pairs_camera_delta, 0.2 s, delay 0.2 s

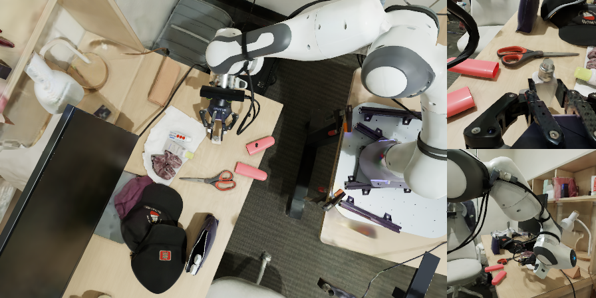R -24 -43 949, -11 94 32, -99 -13 2, 32. Camera 1006, 0 -8 -100

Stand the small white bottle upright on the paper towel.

position x=-4 y=+3 z=+25 rotation rx=-0.1 ry=-0.4 rz=+0.0 grip=-31
